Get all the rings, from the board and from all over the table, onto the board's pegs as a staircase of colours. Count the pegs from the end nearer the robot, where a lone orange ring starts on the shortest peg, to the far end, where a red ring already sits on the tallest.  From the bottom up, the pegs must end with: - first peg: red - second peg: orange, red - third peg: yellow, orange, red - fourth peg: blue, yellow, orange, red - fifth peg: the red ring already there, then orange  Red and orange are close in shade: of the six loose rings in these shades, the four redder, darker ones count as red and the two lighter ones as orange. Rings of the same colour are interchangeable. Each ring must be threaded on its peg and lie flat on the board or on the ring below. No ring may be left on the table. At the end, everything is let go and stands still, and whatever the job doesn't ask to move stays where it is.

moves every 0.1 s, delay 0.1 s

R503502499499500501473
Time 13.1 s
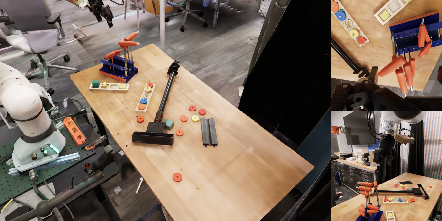C547 R432633501516598510428505570079e351563396

R506504498499500501473
R523514491496499504475
R539523485494498507484
R563537477490496511494
R579546472487495514500
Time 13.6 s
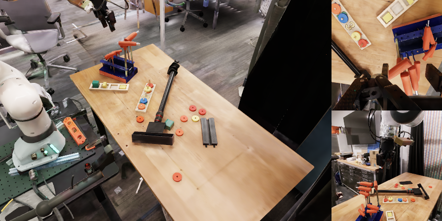C547 R437637498512599507428504569052e356562399

R589552470484494516500
R593555471483494517500
R583555477485494516500
R573555482487494514500
R551553490490495510500
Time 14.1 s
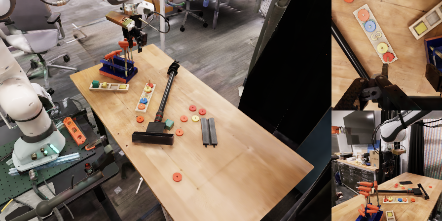C547 R467658486494599492424501565052e380563414

R533551495493496507500
R517549498495497504500
R509548500497497501500
R507548500
R505550499
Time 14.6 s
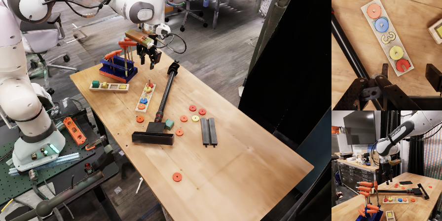C547 R477679484485598484423498564052e397570425

R503546497
R502541497
R502527497
R502515497
R502505497
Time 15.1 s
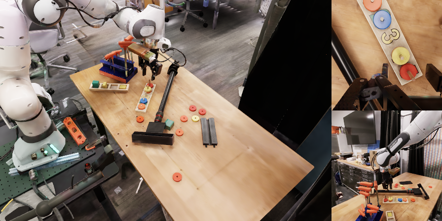C547 R477695484485598484422498563052e402574429

R502500497
R502498496
R502498496
R501499496
R500499497
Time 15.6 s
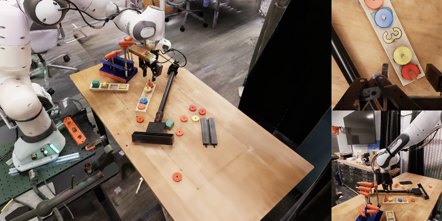C547 R478697484486598484422499562052e403575429

R499498497
R499498498
R499497498
R499498499
hold
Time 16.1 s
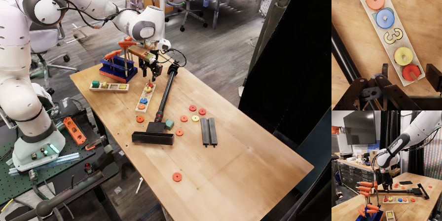C547 R478696484487598483421500562052e403574429

hold
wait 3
R499502503500499500500
R498504506500497500500
R497512505
R497520503
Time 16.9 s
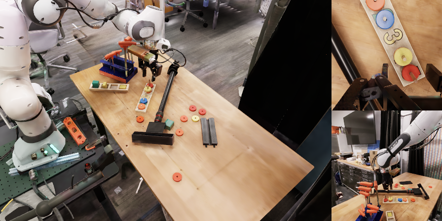C547 R477696484487598483421500561052e402574429

R497531500
R498540499
R499541499
R500539499
R501528500
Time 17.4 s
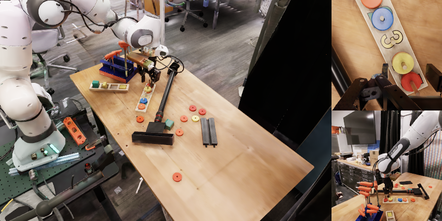C547 R475706483488598483420500560052e404576430

R503519500
R504510501
R504505501
R504503501500500500496
R504503501
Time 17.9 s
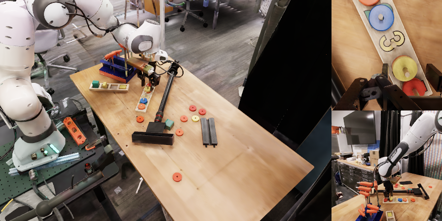C547 R475711483487598483420500560052e407578432

R504503500500500500494
R503503500
R503503500
R502504501
R502503501500500500460
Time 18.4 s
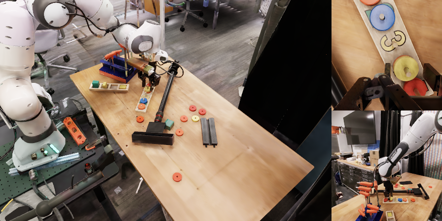C547 R475712483487598484420500560046e407578432

R502502502500500500460
R499499501499500501460
R496496500499500501465
R496491500499500501465
R496486500499500501465
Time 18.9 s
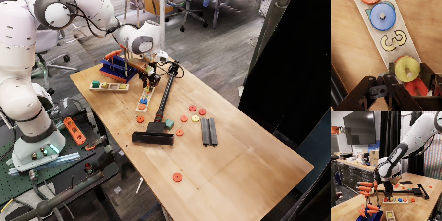C547 R475712483488598484420500560035e407578432

R496481500
R495477499
R494474498
R493473498
R492473498
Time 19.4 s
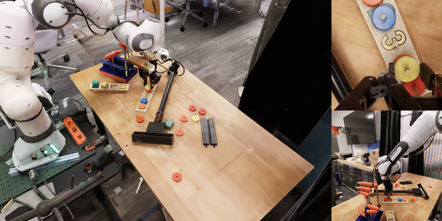C547 R476709483488598484420500560035e406577431

R492474498
R491476498
R491478498
R490482492504500496490
R488486485508500490490
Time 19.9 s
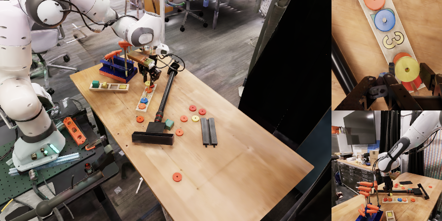C547 R477702483489598484420501560035e403575429

R484494474513500481490
R479500462517500475490
R477507461514500478490
R475512466511501483490
R480509478507502490490
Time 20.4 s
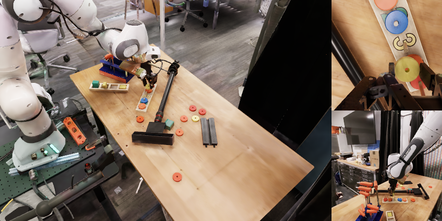C547 R477705477513599500421510560035e395569422

R487506489504502495490
R492500494502502498490
R495497496
R495497496
R495497496
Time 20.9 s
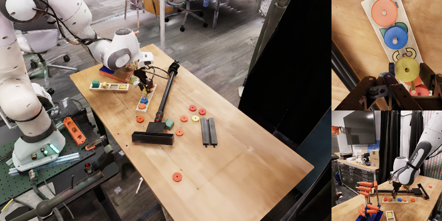C547 R474708474518598504421512560035e393567420

R495497496
R495497496
R495497496
R497496496
R499496498
R500497499
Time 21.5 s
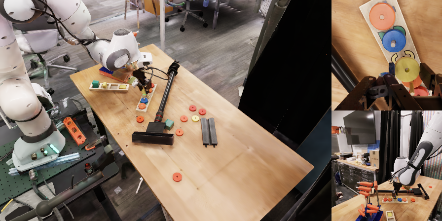C547 R472707473519598504422512561035e392567420

hold
hold
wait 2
R501502500500501500490
R502504501500502501490
R502505501
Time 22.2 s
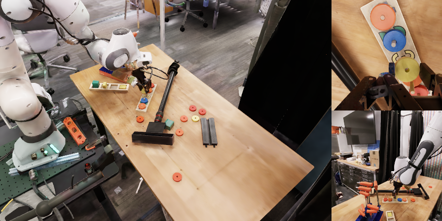C547 R472706472519598504423513562035e391567419

R502506501
R502506501
R502506501
R502505502
R502505502
R502504502
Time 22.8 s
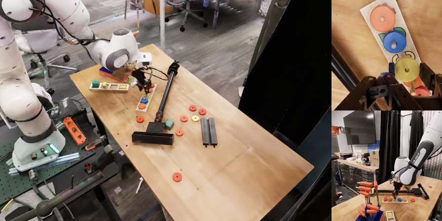C547 R472707472519598504423512563035e392567419

R503503503
R503501503
R503500503
R502500502
hold
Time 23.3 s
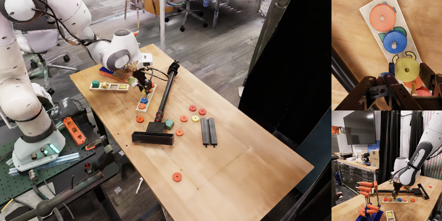C547 R473708472518598504423512563035e393567420

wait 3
R499500501
R500500501
R501500502
R501500502
R502501503
R502501503
R502501503
R502501503500500501490
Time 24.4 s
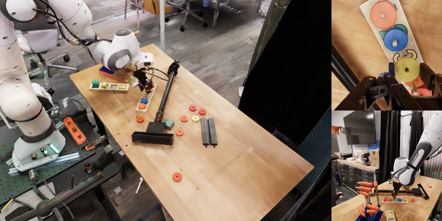C547 R474708473519598504423512563035e393568420

R501501503499500502490
R501501502498500504490
R500501502497500505490
R499501501496499506490
R499501501495498506490
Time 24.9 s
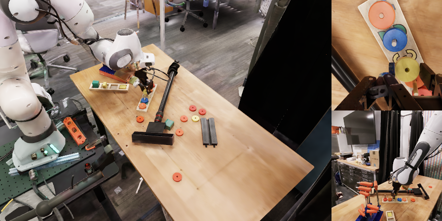C547 R474709473516599503424511565035e394568421

R499501500495497507490
R499501500495497507490
R499501500495497508490
R498501499494497510490
R497501499493497511490
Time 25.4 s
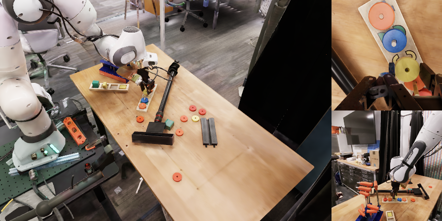C547 R474709474510600498424509564035e396569423

R497503498492497512490
R497504498492498513490
R497506498492498513490
R498507498493498513490
R498509499494497512490
